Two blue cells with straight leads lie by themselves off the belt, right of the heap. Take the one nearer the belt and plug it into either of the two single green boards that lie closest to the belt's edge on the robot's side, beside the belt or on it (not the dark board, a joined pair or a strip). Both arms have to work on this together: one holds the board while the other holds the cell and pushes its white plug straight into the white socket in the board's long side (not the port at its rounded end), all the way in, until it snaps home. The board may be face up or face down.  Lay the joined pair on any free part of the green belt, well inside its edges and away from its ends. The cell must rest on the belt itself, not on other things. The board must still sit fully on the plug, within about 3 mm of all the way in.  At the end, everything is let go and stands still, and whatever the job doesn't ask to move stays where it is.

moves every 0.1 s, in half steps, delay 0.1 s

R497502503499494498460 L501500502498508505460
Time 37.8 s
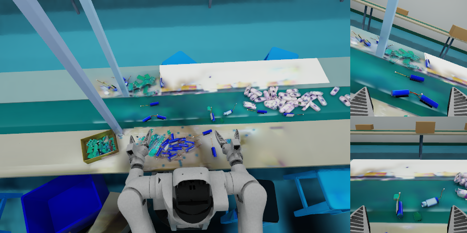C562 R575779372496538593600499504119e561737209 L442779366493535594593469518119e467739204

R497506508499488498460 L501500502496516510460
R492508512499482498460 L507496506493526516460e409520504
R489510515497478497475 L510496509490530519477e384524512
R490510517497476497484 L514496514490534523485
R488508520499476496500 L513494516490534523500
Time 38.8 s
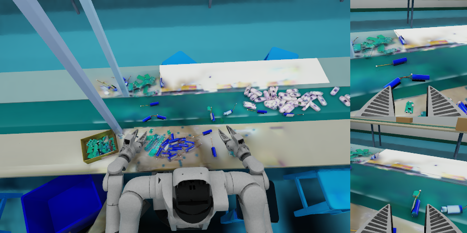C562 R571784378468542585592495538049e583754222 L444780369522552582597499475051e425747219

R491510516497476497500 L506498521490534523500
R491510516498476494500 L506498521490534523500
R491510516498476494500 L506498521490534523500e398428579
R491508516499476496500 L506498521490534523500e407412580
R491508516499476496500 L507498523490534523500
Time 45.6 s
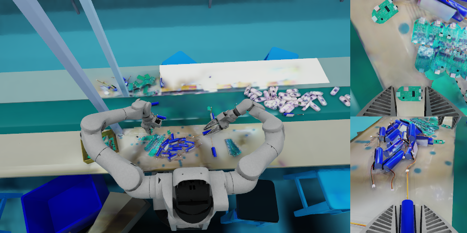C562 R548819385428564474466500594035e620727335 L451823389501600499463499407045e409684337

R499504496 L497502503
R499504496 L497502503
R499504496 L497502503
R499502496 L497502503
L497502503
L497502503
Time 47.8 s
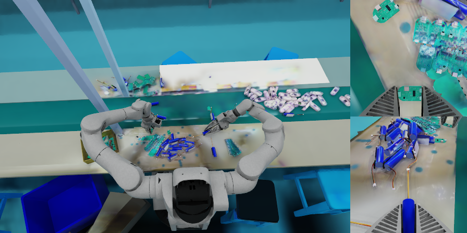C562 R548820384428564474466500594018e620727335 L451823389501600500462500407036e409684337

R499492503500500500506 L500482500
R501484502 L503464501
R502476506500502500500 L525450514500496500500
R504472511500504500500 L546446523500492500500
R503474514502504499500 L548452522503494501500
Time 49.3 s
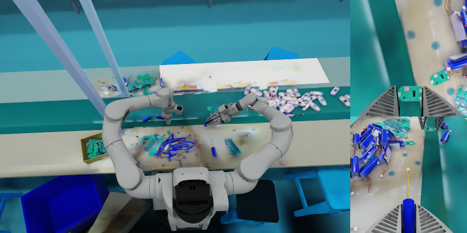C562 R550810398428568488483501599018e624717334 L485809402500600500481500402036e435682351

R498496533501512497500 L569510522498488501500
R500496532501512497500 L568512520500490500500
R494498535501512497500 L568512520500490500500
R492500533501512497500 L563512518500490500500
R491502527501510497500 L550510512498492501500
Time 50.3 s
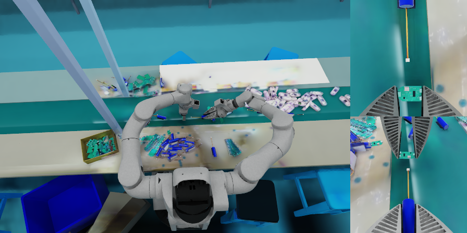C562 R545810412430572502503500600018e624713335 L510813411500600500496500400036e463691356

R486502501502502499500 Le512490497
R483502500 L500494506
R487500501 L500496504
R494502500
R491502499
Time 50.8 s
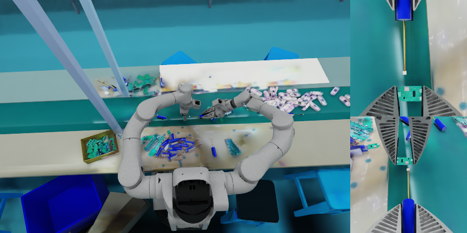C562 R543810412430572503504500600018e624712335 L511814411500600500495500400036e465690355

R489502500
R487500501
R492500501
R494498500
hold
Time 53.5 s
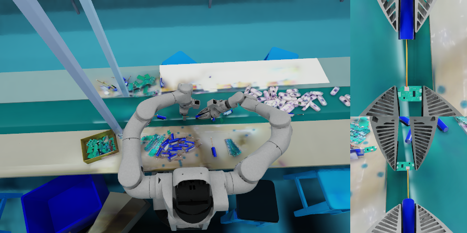C562 R535812413431573504505500600018e622712338 L510813412500600500496500400036e465690355

R489496500 L506500498
R489496500 L506500498
R491494499 L506500498
R491494499 L507500497
R491496499 L507500497
R491496499 L507500497
R491496499 L507500497
R491496499 L507500497
R491496499 L507500497
R491494499 L507500497
R497496499 L507500497499500498526
R504496499 L507500497499500498526
R506498498 L503500497500500500516
hold
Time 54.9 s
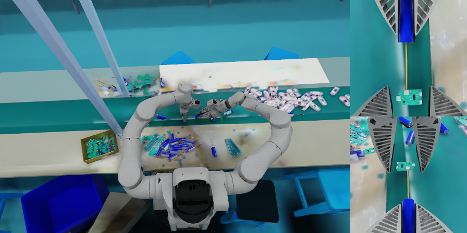C562 R535811413431572504505499600018e622712338 L511813412500600500496500400059e465690355

L497486499
L496472500
R500506511499502503490 L488456498
R500510522500504504490 L481450495
R498518533500504506490 L471450492
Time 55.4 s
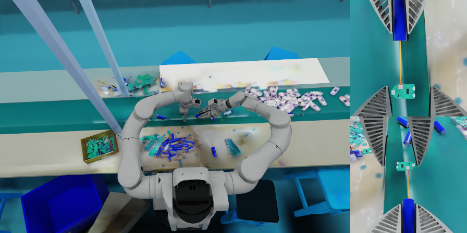C562 R536811415430571505506499600018e622713338 L511808410500600500495500400060e463686355

R500522537499506509490 L465454488
R497520520499504507490 L474470493
R498526512500504504490 L474478495e480472493
R496522517500504506490 L473482491e480472493
R498524516500504506490 L473478496
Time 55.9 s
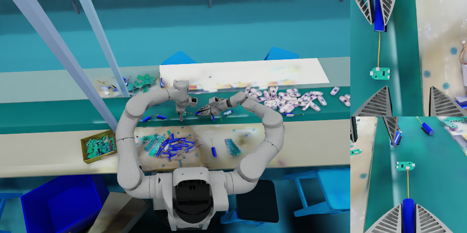C562 R536815422426567508510499599018e618720340 L505800407500600499496499400060e455679354

R497520510 L480484497
R497518503499502503490 L480490497
R496514501 L481492497
R497514499499502503490 L483494496
R496510500 L486494497
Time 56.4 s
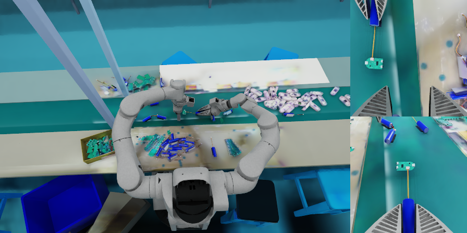C562 R536819424425565510513499599018e615725341 L501797406501600500496500400060e451675353

R496512500 L489496500
R496510500 L492498501
R497510499 L494500500
R497508499 L496500500
R495504498 L496500500
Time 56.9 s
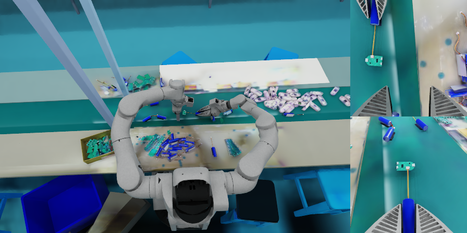C562 R536821424424565510513500599018e614727341 L500797406501600500496500400060e450675352

R495500498 L496500500
R496500500e500510496 L496500501
Re500510496
R503512490
R500504496
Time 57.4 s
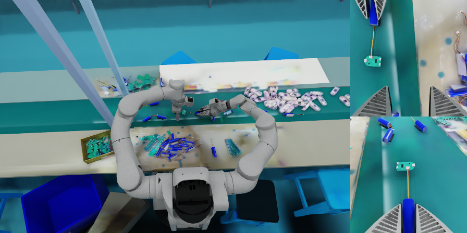C562 R535821425424564511513500599018e613729340 L499797406500600500496500400060e449675352

hold
hold
hold
hold
R500500500501500502528
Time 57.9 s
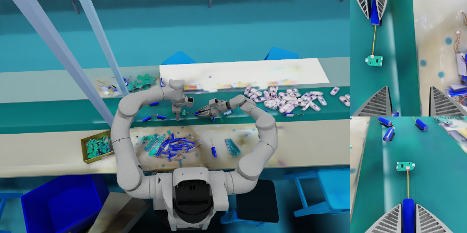C562 R536822424424564510513500599018e613729340 L499797406500600500496500400060e449675352

R499500498501500502528
R502500499500500500521
hold
hold
hold
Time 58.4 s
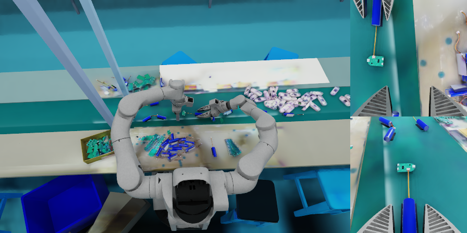C562 R536822424424564510513500599044e614729340 L499797406500600500496500400060e449675352

hold
R507486501
R515474500
R531456496
R541446494
R542442498
R540446499
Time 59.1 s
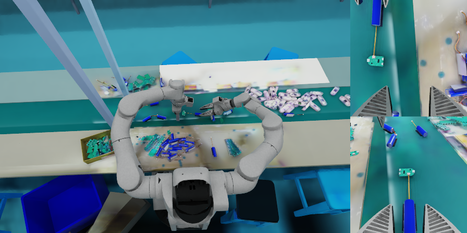C562 R541813423424564510513500599044e618724338 L499797406500600500496500400060e449675352

R525470499
R511490500
R503502497
R503502497
R503504497
hold
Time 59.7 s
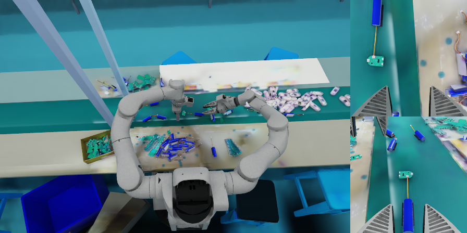C562 R545807423424564510513500599044e621720336 L499797406500600500496500400060e449675352

hold
hold
hold
hold
hold
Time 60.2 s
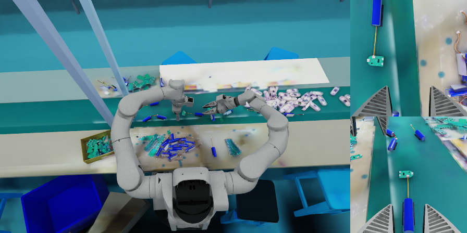C562 R545807423424564510513500599044e621720336 L499797406500600500496500400060e449675352

hold
hold
hold
hold
hold
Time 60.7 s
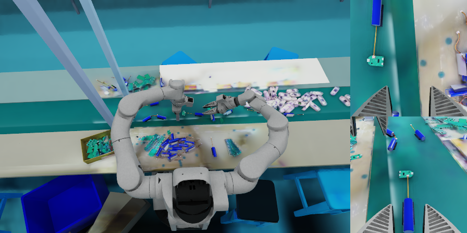C562 R545807423424564510513500599044e621720336 L499797406500600500496500400060e449675352

hold
hold
hold
hold
hold
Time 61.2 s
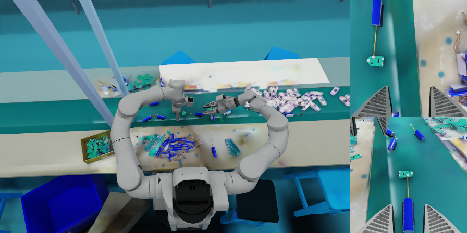C562 R545807423424564510513500599044e621720336 L499797406500600500496500400060e449675352

done
